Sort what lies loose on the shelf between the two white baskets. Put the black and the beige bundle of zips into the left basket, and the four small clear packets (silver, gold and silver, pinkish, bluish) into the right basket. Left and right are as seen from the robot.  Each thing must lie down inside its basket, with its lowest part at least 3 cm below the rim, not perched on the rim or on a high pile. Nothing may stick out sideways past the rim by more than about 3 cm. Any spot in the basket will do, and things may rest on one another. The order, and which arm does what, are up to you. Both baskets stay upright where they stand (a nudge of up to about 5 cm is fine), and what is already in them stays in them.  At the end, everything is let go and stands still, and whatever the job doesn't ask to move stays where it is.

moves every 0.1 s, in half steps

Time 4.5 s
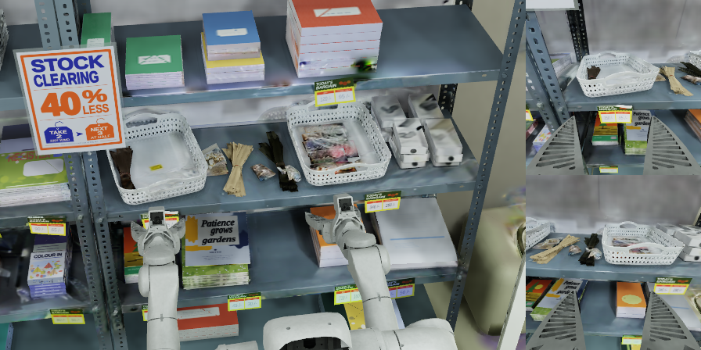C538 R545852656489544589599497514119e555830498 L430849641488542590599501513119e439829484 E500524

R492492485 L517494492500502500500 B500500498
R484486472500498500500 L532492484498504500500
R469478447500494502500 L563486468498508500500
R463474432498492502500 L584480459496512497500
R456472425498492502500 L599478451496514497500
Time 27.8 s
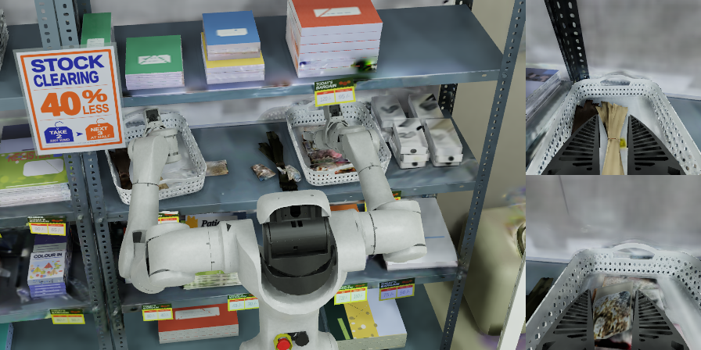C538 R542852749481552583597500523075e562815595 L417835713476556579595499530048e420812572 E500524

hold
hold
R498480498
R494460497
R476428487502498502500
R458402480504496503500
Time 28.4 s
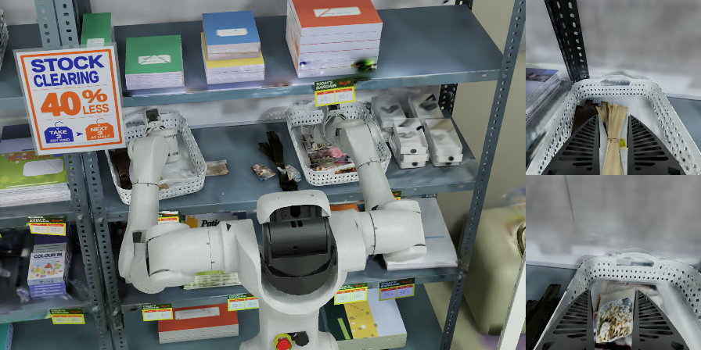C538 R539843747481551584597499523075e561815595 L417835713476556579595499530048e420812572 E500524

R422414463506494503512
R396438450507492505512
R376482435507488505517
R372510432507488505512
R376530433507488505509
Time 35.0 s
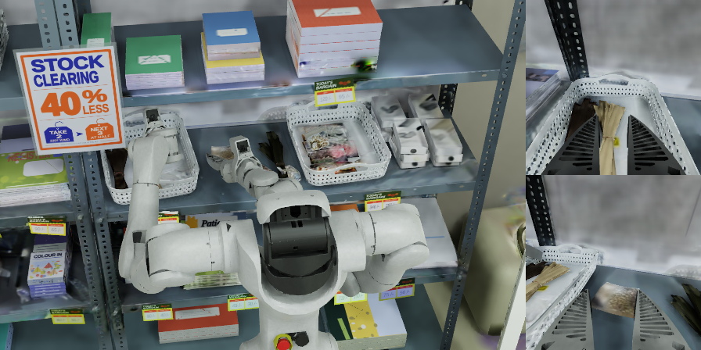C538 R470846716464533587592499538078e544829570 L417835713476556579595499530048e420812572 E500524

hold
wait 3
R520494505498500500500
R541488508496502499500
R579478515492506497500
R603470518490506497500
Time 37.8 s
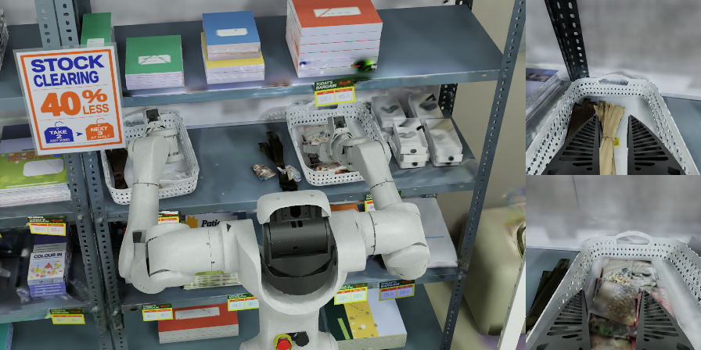C538 R544851730481554582597501522095e570825584 L417835713476556579595499530048e420812572 E500524

hold
hold
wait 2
R500482500
R500466498
R488434484499502504500
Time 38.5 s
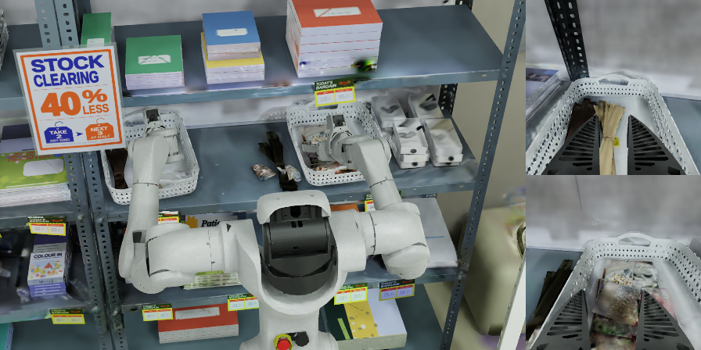C538 R543848729481555581597501522095e569825584 L417835713476556579595499530048e420812572 E500524

R476410470499506506500
R445418444501506508495
R425434425502508512495e427514472
R416468408500508516490
R422490405500510514490
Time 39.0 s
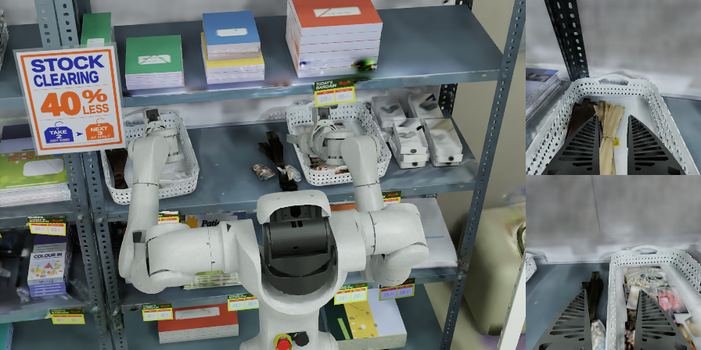C538 R528832713482552583598509515083e556827579 L417835713476556579595499530048e420812572 E500524

R422514403500510514490
R412528401500508514490
R450566437499506510490
R486602472499504504491
R521592495
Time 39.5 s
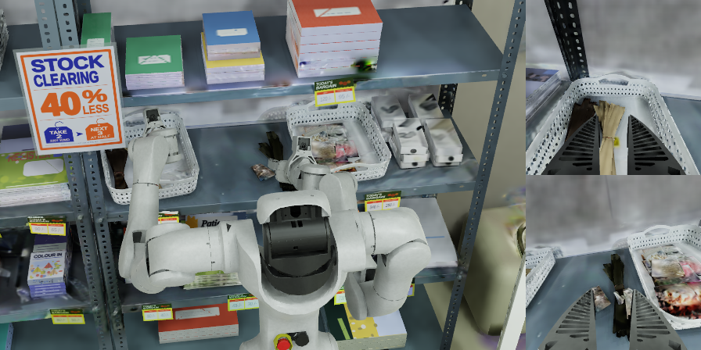C538 R514845698481550585598518511064e550835558 L417835713476556579595499530048e420812572 E500524

R534566501
R542532506e543508498
R547516508e540506505
R533504507
R518502504
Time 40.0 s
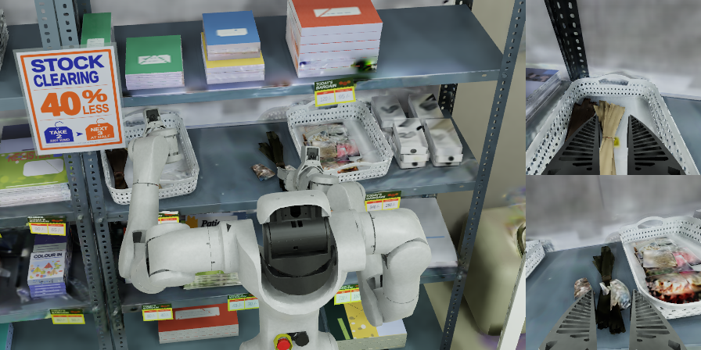C538 R520851698482550584598517511064e558837556 L417835713476556579595499530048e420812572 E500524

R508500501
R508500501
R508500503
R508500503
R504500503
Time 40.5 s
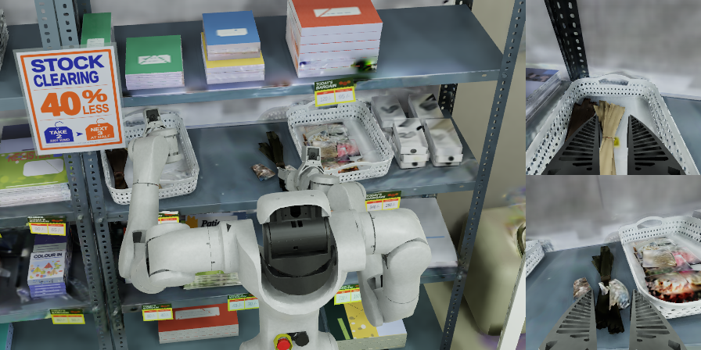C538 R521851698482550585598517511064e558837556 L417835713476556579595499530048e420812572 E500524

hold
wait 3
R499508508
R496516518
R496518518
R494518513
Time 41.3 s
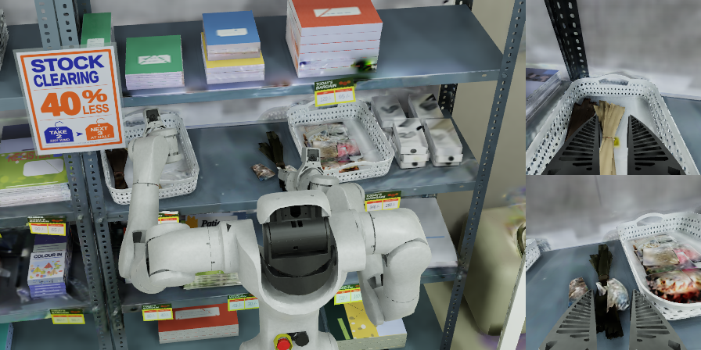C538 R521855701482551584598517510064e559837557 L417835713476556579595499530048e420812572 E500524

R495514507
R495508505
R496502503500498498463
R496498501500498498463
R496498499500498500476
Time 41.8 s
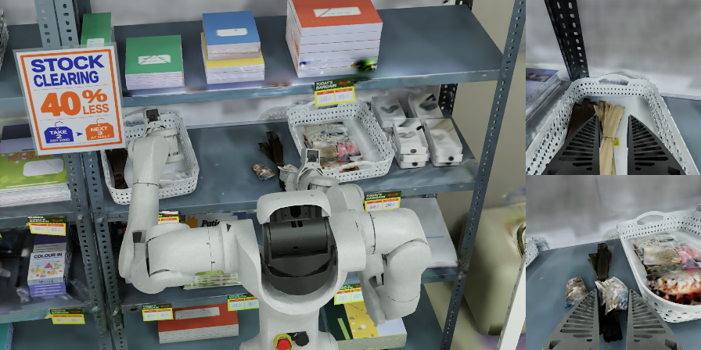C538 R521856702482550584598517511051e559837557 L417835713476556579595499530048e420812572 E500524

R494500497500498500476
R496500497500500500476
R496486499
R494474499
R490446501
